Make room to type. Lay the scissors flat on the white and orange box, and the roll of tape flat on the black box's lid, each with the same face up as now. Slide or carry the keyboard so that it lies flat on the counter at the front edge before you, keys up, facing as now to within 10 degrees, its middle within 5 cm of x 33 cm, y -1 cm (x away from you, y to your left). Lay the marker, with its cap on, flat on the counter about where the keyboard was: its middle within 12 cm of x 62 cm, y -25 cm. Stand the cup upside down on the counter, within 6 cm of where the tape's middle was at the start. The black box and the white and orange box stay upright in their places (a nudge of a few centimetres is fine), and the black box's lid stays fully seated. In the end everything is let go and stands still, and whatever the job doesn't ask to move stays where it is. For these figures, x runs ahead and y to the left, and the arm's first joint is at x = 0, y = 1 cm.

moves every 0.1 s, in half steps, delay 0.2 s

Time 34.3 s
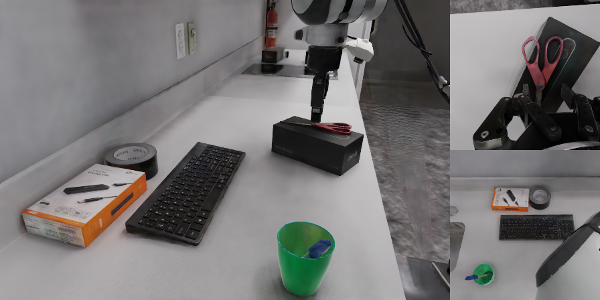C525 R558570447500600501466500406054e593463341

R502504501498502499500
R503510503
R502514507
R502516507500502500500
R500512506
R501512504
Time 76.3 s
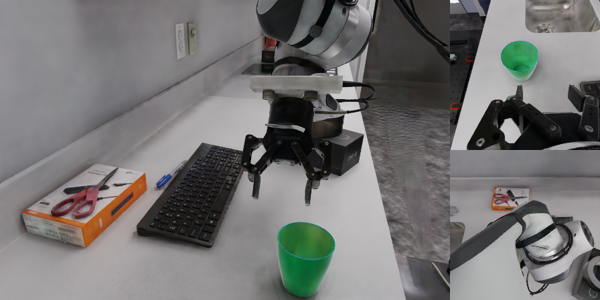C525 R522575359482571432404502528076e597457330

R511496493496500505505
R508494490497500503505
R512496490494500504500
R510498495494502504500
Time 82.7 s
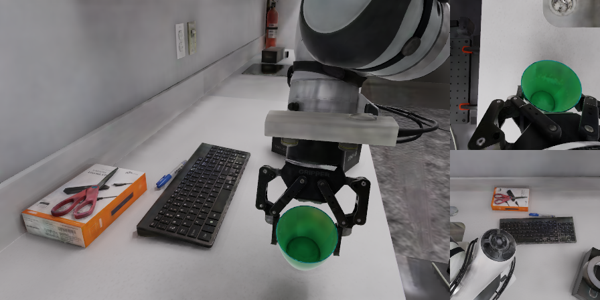C525 R527580338492596472404500527072e613450301

R502510507540500489490
R502514507540500489490
R501516509540500489490
R501516509538500488490
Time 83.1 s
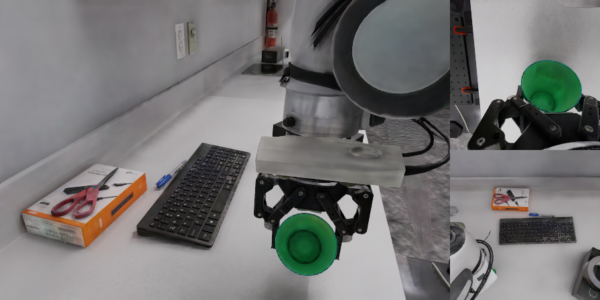C525 R527582339500600499404500527072e614450294

R501516509540500489490
R499518508538500490490
R498518506535500491490
R496514505524500494490
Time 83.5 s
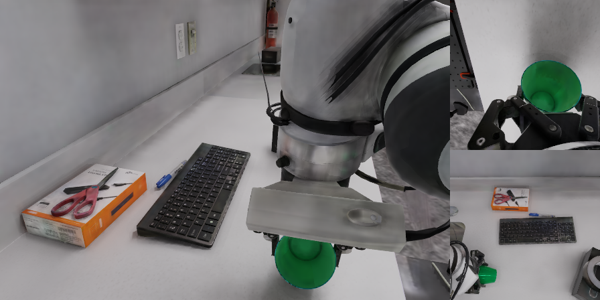C525 R528585340508596526404501527072e611451290

R494512504514500497490
R496512505510500497490
R497516503511500498490
R496512499507500498490
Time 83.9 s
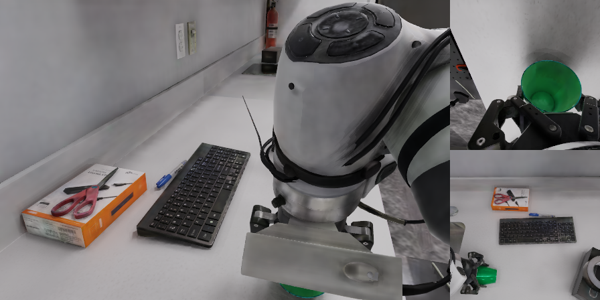C525 R528587341511592538404500527072e608452289

R494504498
R496498501
hold
hold
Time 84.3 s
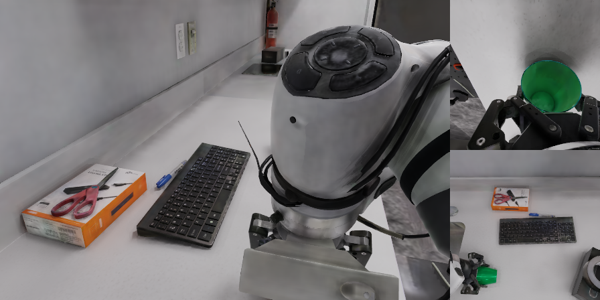C525 R528588341512590542404500527072e606452290

hold
R498502499500500500514
R498500499500500500511
R497500501500500500511
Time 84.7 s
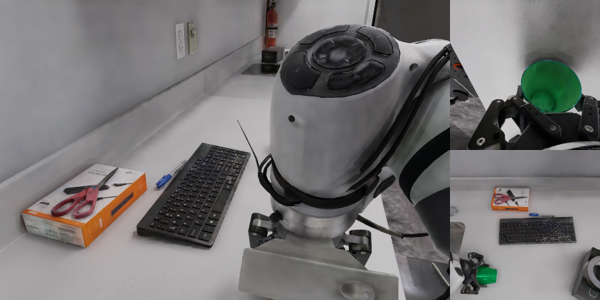C525 R528588341512590541404500527072e606452290

R497500501500500500506
hold
hold
hold
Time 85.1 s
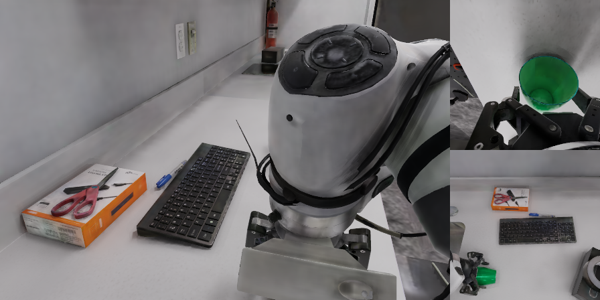C525 R527589341512590541404500527083e606452290

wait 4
R501500498486500503500
R501500498469500508500
R501500498460498511500
R501500498462498512500
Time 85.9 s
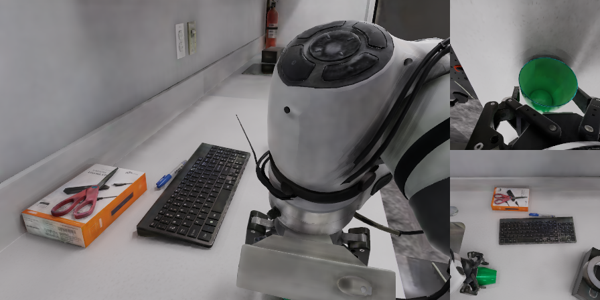C525 R527589341510594532404501528083e606451292

R499500491462500512500
R498500493462500512500
R499500496462498512500
R498500495462498512500
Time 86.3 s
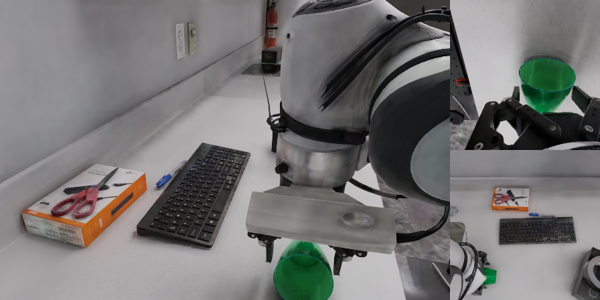C525 R527589341502600506404501528083e609450297

R496498494462500512500
R497498497462500512500
R495498496462500512500
R497498497462500512500
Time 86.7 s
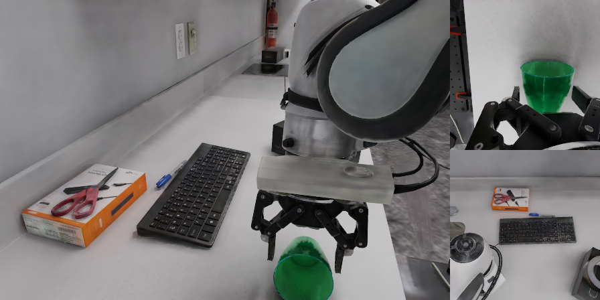C525 R527589340495598479404501527083e608450304

R494496498462498512500
R496496499463498514500
R496496501464500512500
R496498499464500512500
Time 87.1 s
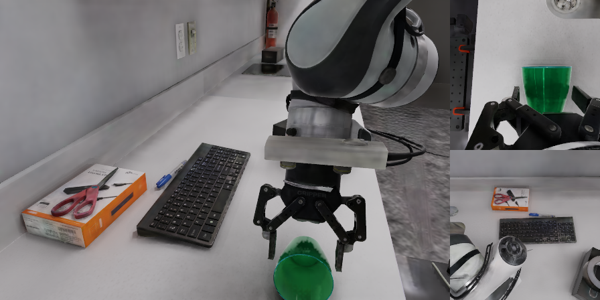C525 R527588339488588454404501527083e604451313

R494498498464500512500
R496498501464502512500
R497498501464500512500
R495496502464500512500
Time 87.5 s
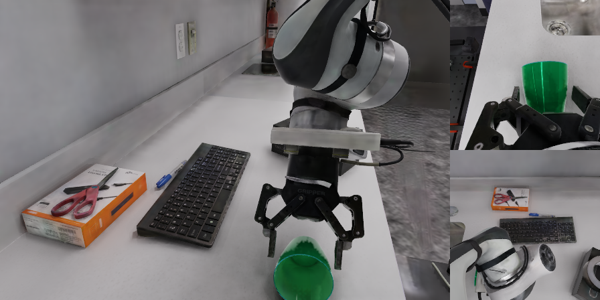C525 R527588338483574435404501527083e599454322

R495496502462500512500
R497496503464500512500
R497498503480500508500
R497500503
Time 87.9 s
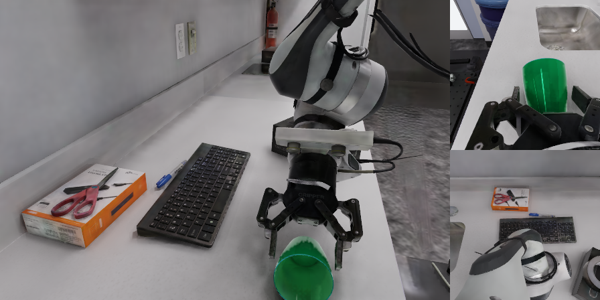C525 R527587338478552418404501527083e594459334

R497496497
R499496497
hold
hold
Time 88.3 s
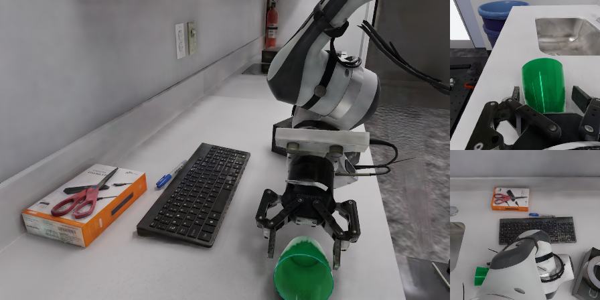C525 R527587338477547415404501526083e592462339

hold
hold
R498500499500500500460
R498500499500500500460
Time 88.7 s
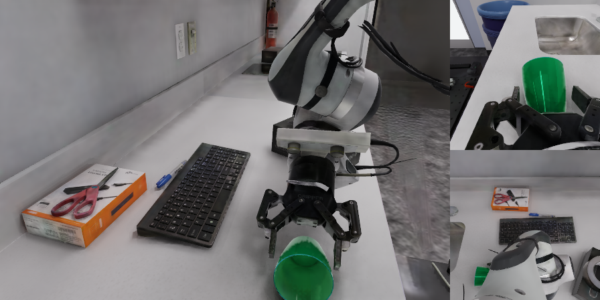C525 R527587338477547415404501527083e592462339

R500500500500500500460
R500500500500500500460
R500500500500500500460
R500500500500500500460
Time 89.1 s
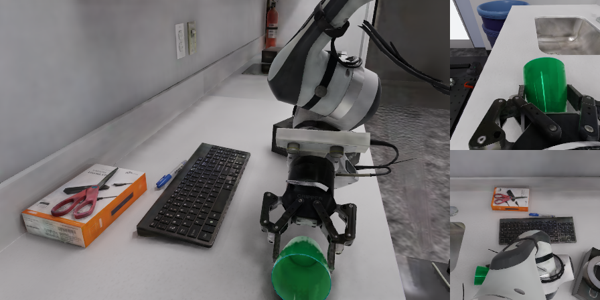C525 R527587338476547415404500527067e592462339

R500500500500500500460
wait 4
R500480500
R500460500
R500444500
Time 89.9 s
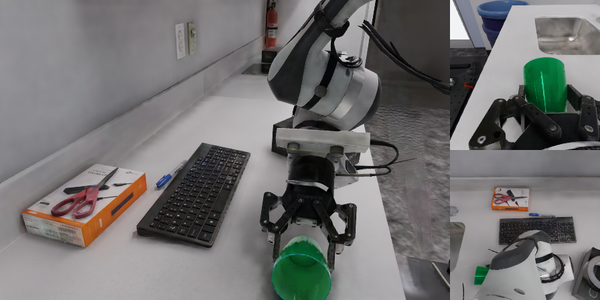C525 R527587338476547415404500527067e593461337

R503446499
R504474499
R504494499
R503504499
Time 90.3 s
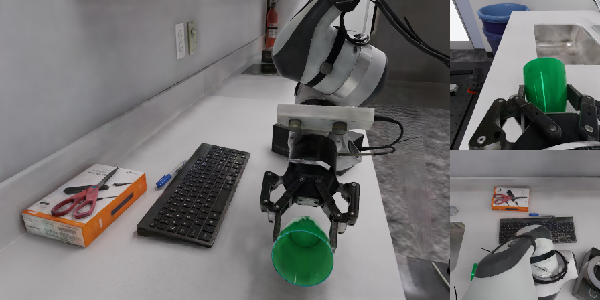C525 R526577338476547415404500527067e596458333

hold
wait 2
R481496523511498500490
R463492544523494500490
R449488552530492498490
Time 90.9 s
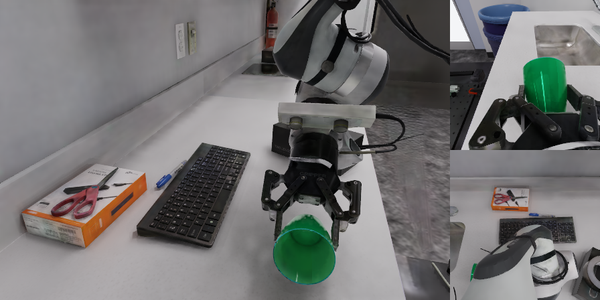C525 R526578340476549416404499527067e596458332

R454488545530492498490
R457494548528494499490
R458490553528494499490
R454490551528494499490
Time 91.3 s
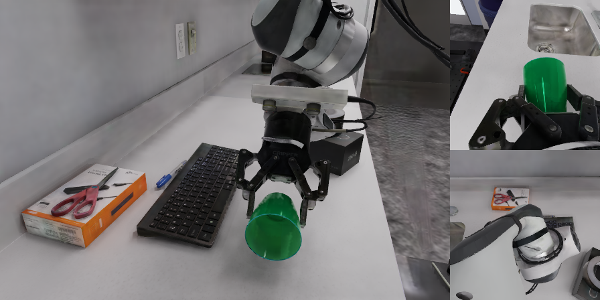C525 R516575350481566428402494520067e595457330

R453492549529494498490
R455494548528494499490
R456494552528494499490
R456492552528494499490
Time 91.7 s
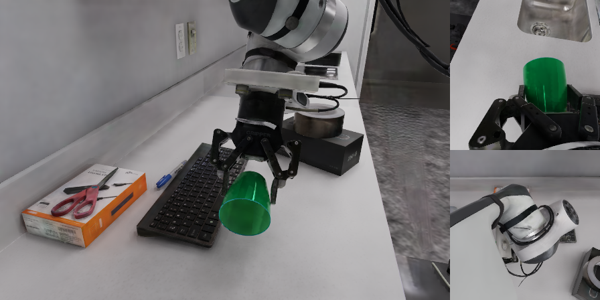C525 R506573361484580442401490514067e593458329

R454492551529494498490
R454492551530494498490
R454492551530494500490
R454492549528496499490
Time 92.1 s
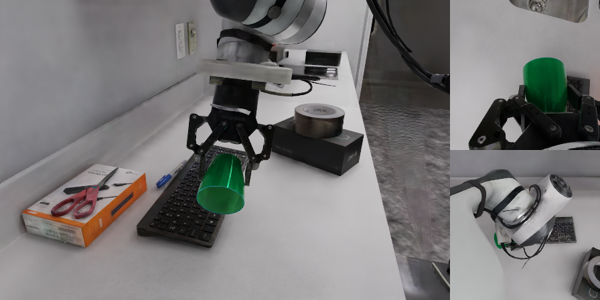C525 R497571372486591460401488507067e590459330

R454492551528496499490
R453492553530494498490
R454492551530494500490
R455492554530494500490
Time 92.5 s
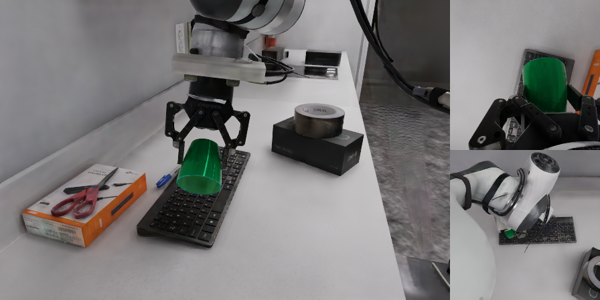C525 R487569383487597480401487499067e587461330

R457494555530494500490
R454496556530494498490
R451498553532494499490
R453500553532494499490
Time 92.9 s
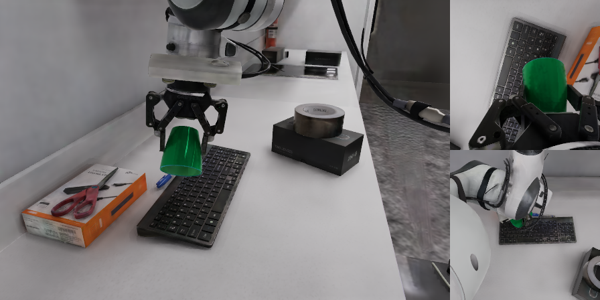C525 R479567392487599498401487492067e583463331

R455502554534496500490
R455504554530496500490
R452508555528496499490
R452512555525496501490
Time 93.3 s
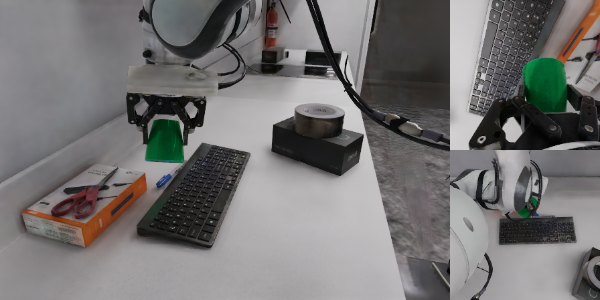C525 R468567404487596523402490484067e575468332

R452514555526496499490
R454518551528494499490
R453518553530494500490
R454522551529496502490
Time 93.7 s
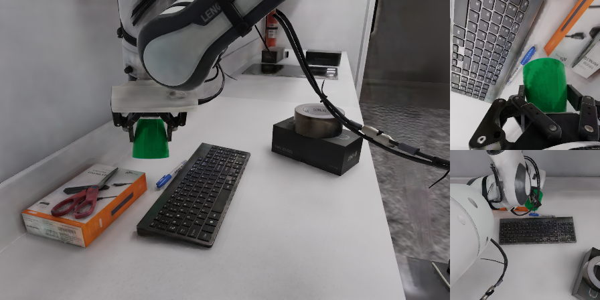C525 R460570413486592537403494479067e568474334

R456522552527496501490
R457524548527496501490
R463524542525496501490
R475520527519496500490
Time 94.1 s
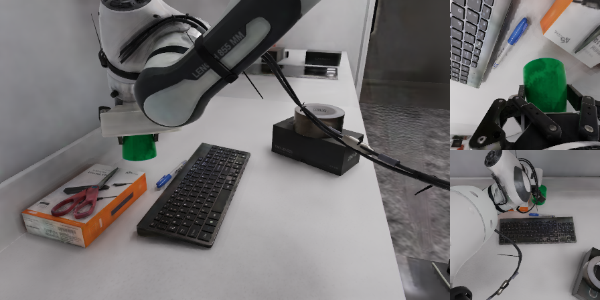C525 R450575425483581556404498473067e559484335

R488520515508500501490
R497520508
R498524506
R497522503
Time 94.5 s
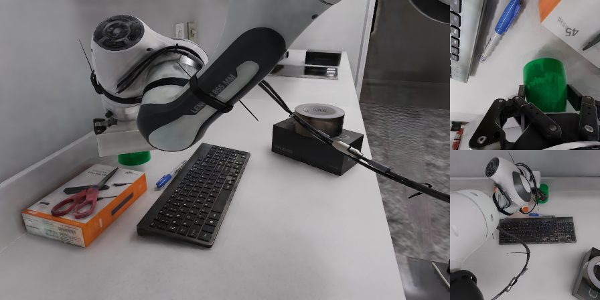C525 R447579428482577562404501472067e555490335

R499514504
R499510504
R497512501
R497516501
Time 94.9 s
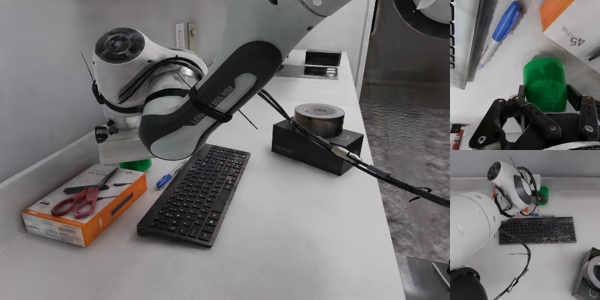C525 R447584428482577562404501472067e553493335

R499516502
R499506504
hold
hold
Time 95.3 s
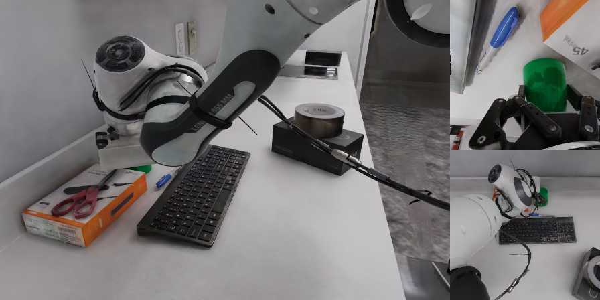C525 R446586429482577562404501472067e553494335

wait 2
R500500500500500500515
R500500500500500500515
R500500500500500500515
R500500500500500500509
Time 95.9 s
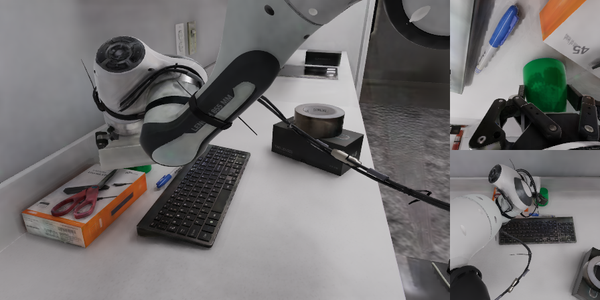C525 R446586429482577562404500472073e553494335

hold
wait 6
R507468479
R513438458
R530424458496494499500
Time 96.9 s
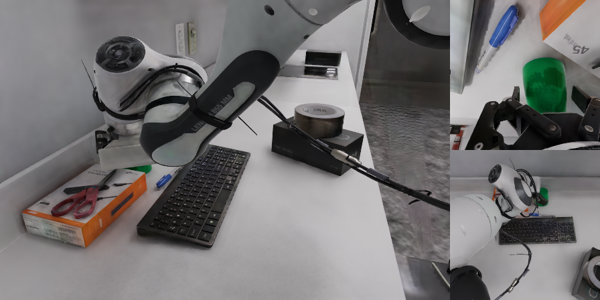C525 R446585428482576562404500472082e554491334

R545440476491486495500
R552472508483476494500
R551486518479470493500
R554496522479470493500
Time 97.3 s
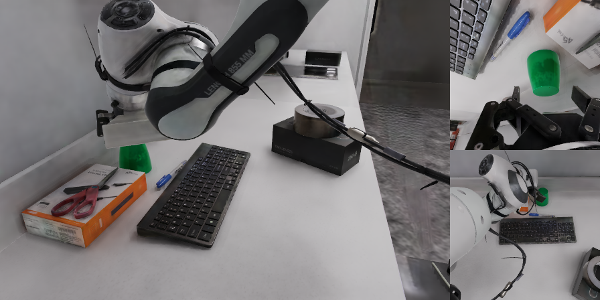C525 R453572423479580556407501463082e562480333

R558502521483472494500
R555508520483472494500
R549510518482474496500
R539508514479470494500
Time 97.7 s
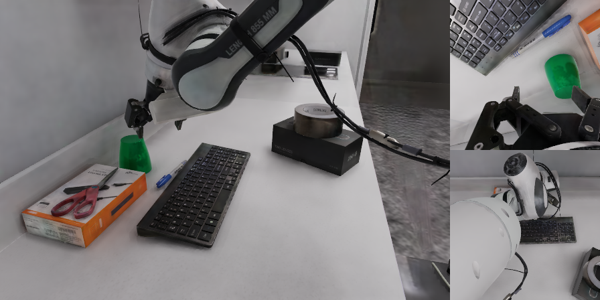C525 R465573429474587541416501445082e572476342

R540510512479468493500
R541510517477466492500
R540512519479466493500
R540514519479468493495
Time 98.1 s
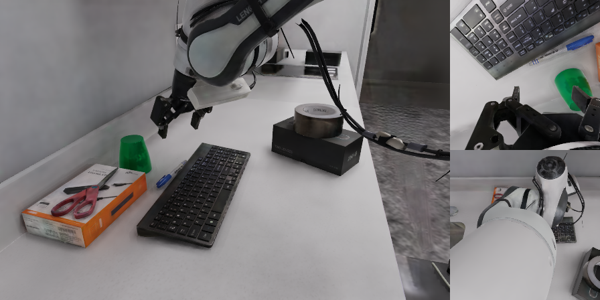C525 R475575433473593523430497429082e580476350

R544514520479468493495
R546516521477468492500
R548516526477466492500
R546514525481470493500
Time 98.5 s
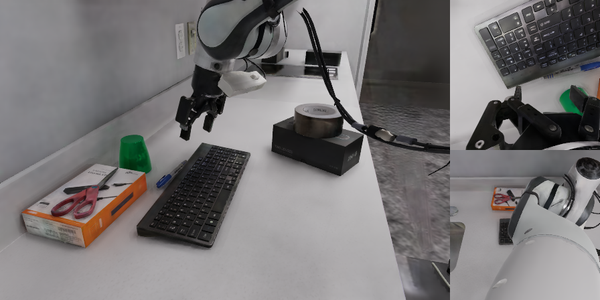C525 R485579437476597502448489416077e584481358

R534510519484476496500
R526508511487480495500
R512502507492488497500
R510500508494490498500
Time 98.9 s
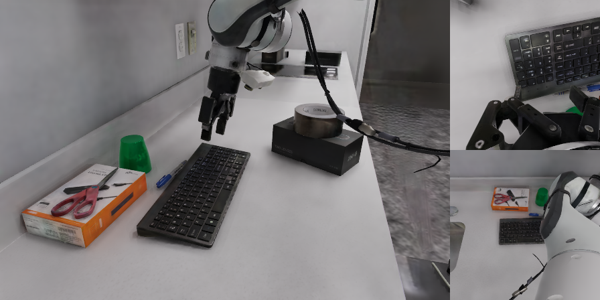C525 R494583442481597487463480409077e586488365

R512502507494490498500
R518502509494490498500
R515502512496490499500
R511502504496492499500
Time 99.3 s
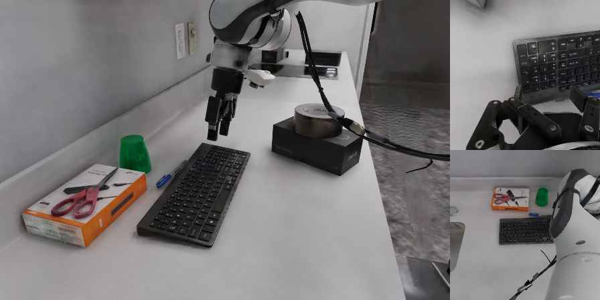C525 R496584444484597481469477408077e585492368

R509500503494492498500
R511502506494492498500
R510500508496494499500
R502498505
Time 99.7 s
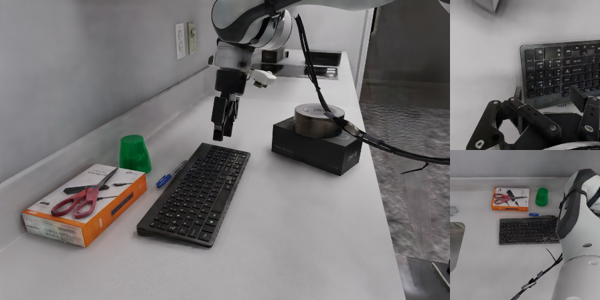C525 R499585444486596477473474407077e585496369

hold
hold
hold
hold
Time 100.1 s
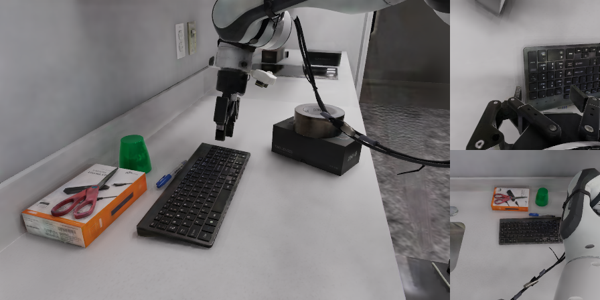C525 R499584445487596477475474407077e584499370

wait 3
R494520500
R487540502
R485550499
R490544498
R493518483
R493504468
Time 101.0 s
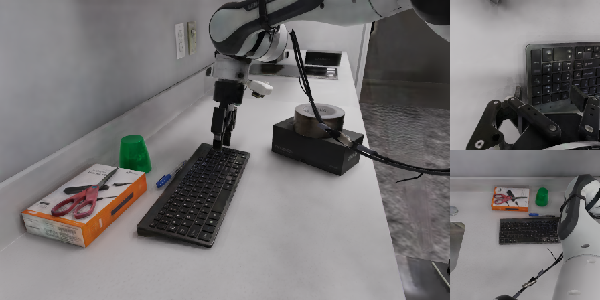C525 R497593444487596476475473407077e583500371

R486498446
R485498437
R483502430
R485502431
